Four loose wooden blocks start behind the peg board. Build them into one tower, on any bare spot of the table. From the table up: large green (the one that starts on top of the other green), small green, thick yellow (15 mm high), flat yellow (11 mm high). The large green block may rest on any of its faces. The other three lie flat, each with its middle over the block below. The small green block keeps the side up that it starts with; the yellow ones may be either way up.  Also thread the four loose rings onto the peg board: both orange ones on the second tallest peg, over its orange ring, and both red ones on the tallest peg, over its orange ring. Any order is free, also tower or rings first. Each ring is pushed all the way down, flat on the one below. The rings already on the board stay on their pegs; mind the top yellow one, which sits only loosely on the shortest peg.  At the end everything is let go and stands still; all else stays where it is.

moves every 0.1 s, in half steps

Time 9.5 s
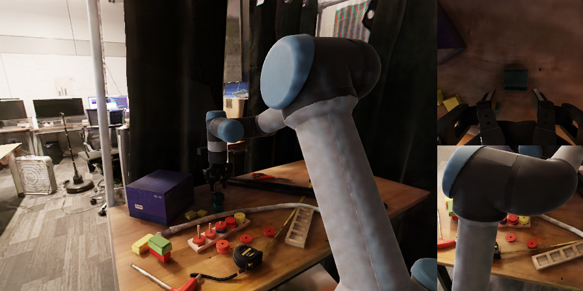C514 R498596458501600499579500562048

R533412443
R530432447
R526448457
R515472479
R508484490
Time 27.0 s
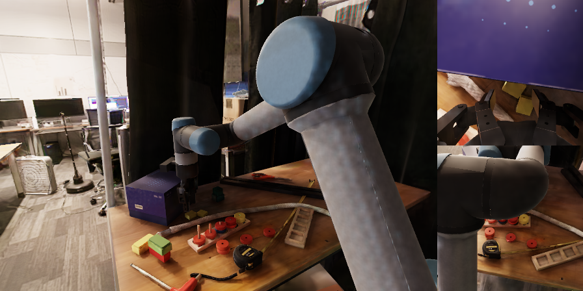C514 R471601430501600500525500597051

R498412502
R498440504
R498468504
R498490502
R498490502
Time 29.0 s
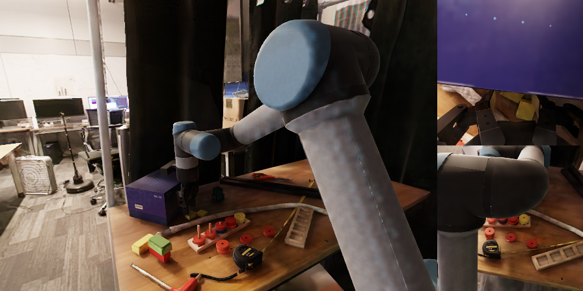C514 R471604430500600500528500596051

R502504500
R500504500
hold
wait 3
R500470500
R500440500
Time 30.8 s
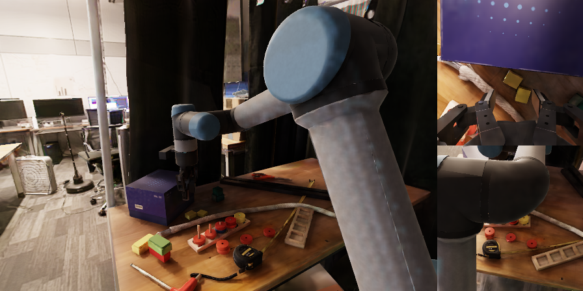C514 R472590430500600500528500596051

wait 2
R498508502502506502500
R496532504504518506500
R494558506505534512500
R496576504507544514500
R498574502505544514500
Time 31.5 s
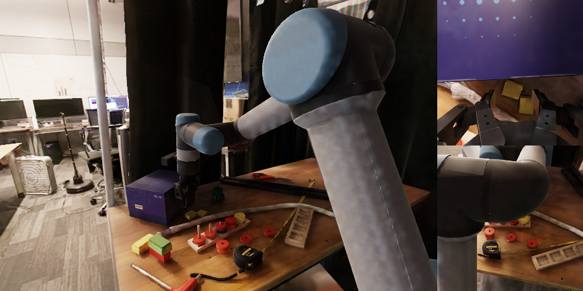C514 R470599431493600505547499588051

R502558498504532510500
R504532498500516506500
R504516498
R504508500
R504508498
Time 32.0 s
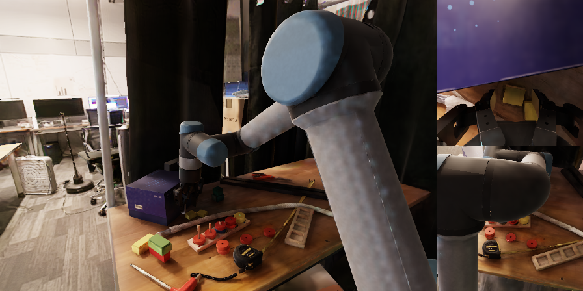C514 R470603431489599507556500583051

R504508498
R502508500
R502506500
R502504500
hold
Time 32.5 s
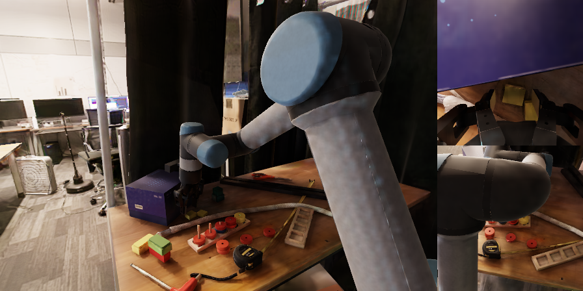C514 R470604431490599507556500583051

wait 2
R500504500500508500500
R500506502500516500500
R500518500500514500500
R500528498
R498524498
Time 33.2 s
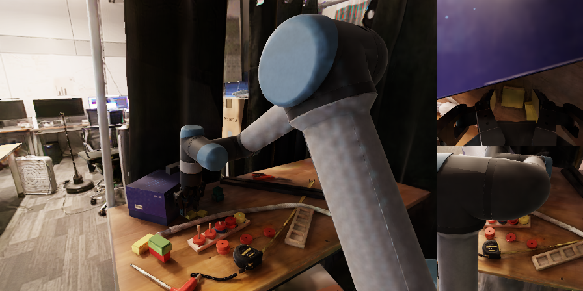C514 R471607432490599507562500578051

R498516498
R498510498
R498508498500500498494
R498504498500500498494
R498502498500498500494
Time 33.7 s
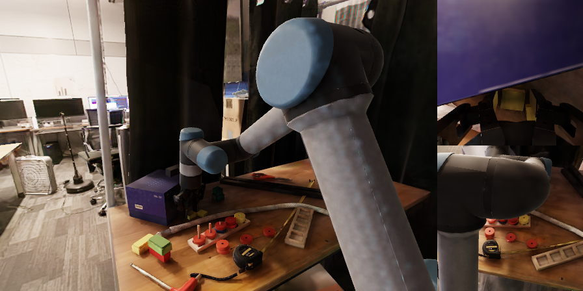C514 R471609432491599507562500578045

hold
hold
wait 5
R500498498
hold
R500498498500500500460
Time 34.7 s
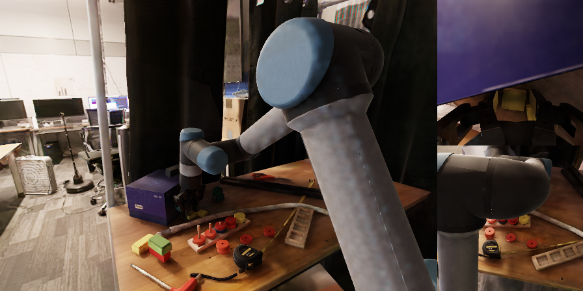C514 R470609431490599507561500579044

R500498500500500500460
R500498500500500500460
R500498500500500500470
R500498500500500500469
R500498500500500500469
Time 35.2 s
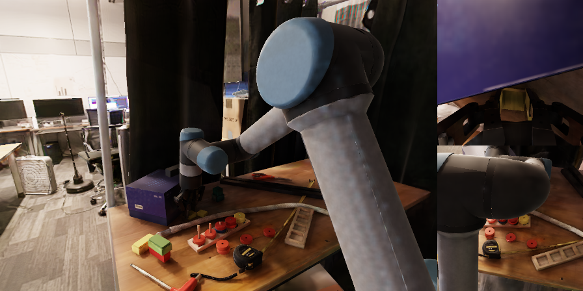C514 R470609431490599507561500579031

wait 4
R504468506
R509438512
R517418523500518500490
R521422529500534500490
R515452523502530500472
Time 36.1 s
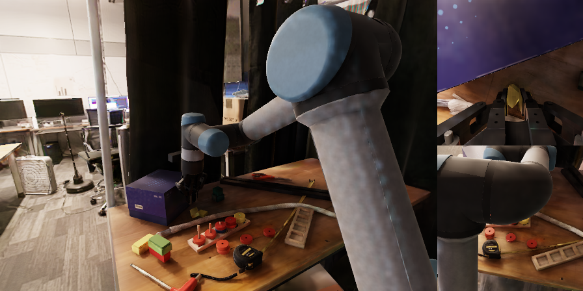C514 R473596434491599508570500571011

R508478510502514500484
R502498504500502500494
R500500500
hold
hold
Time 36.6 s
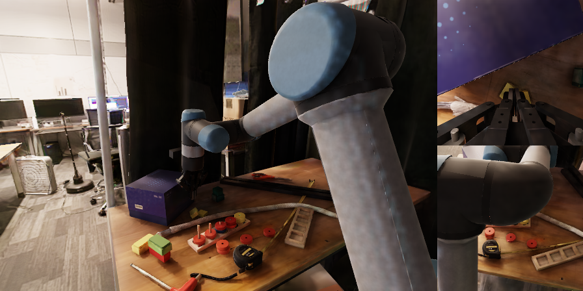C514 R473594435491599508573500569001

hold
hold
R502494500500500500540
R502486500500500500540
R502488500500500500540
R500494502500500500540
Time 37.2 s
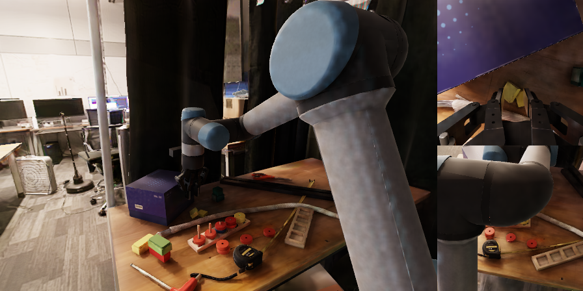C514 R473593435492599508573500569028

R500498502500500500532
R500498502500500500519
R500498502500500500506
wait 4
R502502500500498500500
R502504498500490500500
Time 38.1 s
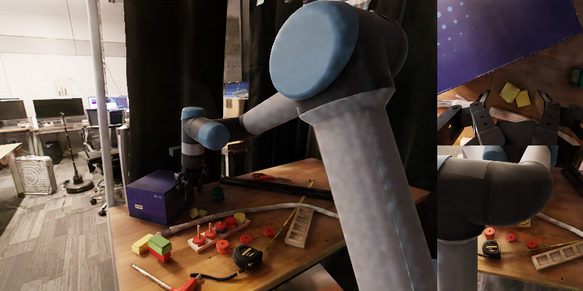C514 R473592435491599508572500570060

R502508498500478498500
R502512496500466498500
R502518494500456498500
R502520492498450500500
R502522492498444498500
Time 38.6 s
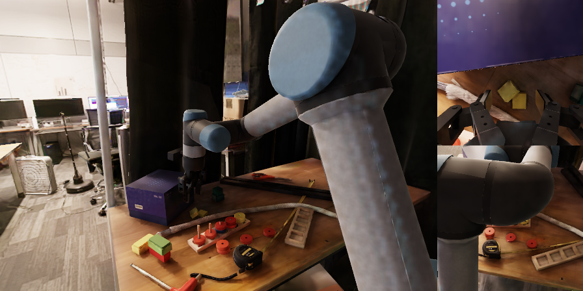C514 R474594434490599506551500586060

R504524490498442498500
R504526490498440500500
R504526490498442502500
R504524490498446502500
R504522490500452500500
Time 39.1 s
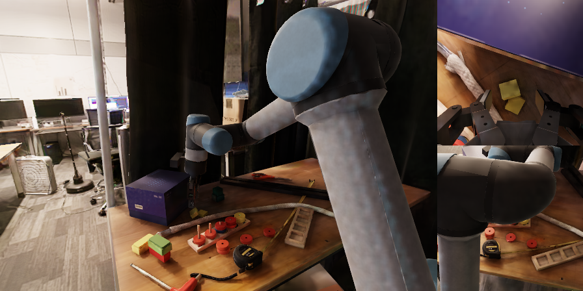C514 R474599433488599500504500600060

R502520490500460500500
R502518492500468500500
R502514494498480500500
R502510496498492500500
R502508496
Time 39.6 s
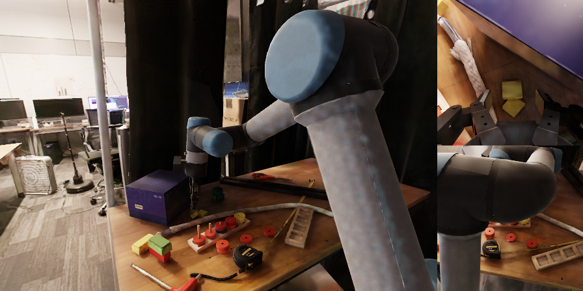C514 R474601432488599498485500599060

R502506498
R502506498
R500504498
hold
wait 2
R500506498500500500484
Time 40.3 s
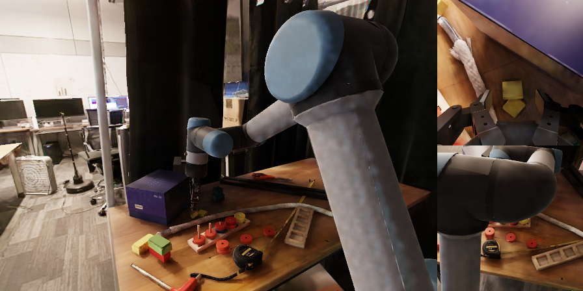C514 R475601432488599498486500599059

R500512498500500500484
R500520498500500500485
R500524498
R500524498
R498520500
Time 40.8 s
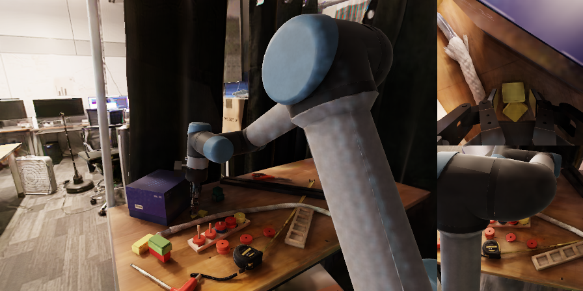C514 R475605432488599498486500599044

R498512500
R500508500
R500502498500500500494
R498500498500500500494
R498498500500500500460
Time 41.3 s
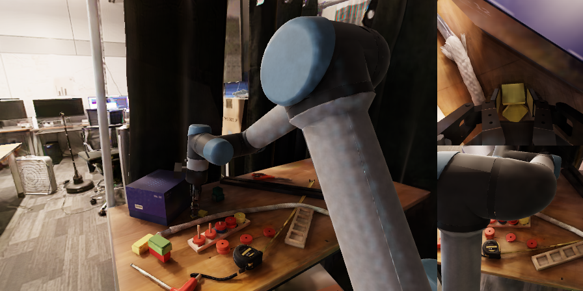C514 R475607432488599498486500599038

R500498500500500500462
R500498500500500500463
R500500500500500500470
R500498500500500500470
R500498500500500500470
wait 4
R502474500
R506448502
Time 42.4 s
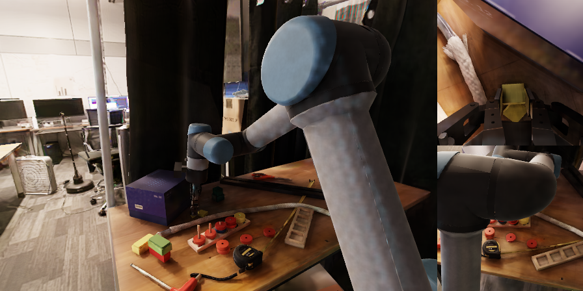C514 R475605431488599498486501599030

R519422519
R530416535
R525442529
R509472514
R500494502
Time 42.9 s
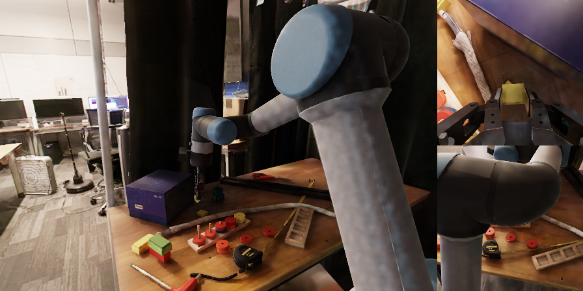C514 R479593435488599497486501599030

R500494502
hold
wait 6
R500502504502502502490
R503506516504512504490
R509510530508526510490
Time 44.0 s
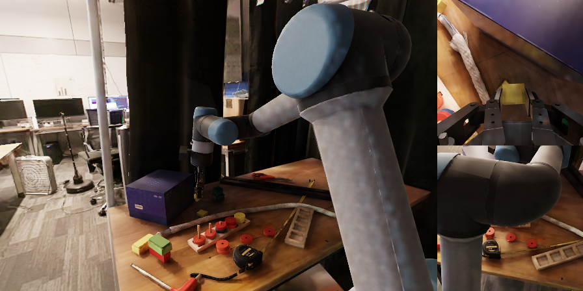C514 R479593437486599500490498599030

R514512543509542514490
R520514551513552521490
R525512557513560525490
R531508560513564529490
R537504558513566533490
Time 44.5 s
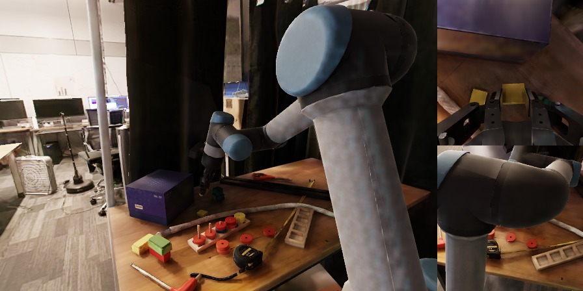C514 R484595450472594520534491594030

R542498554512566537490
R544492546510562539490
R544488538508558536490
R541488530506550534490
R537488522507540528490
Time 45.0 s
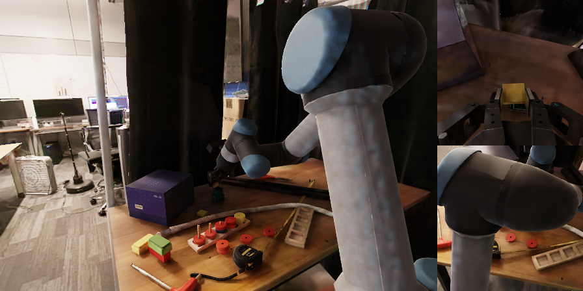C514 R494592460461582542573500568029

R527490513505530524490
R518494507501518514490
R508500502500508508490
hold
hold
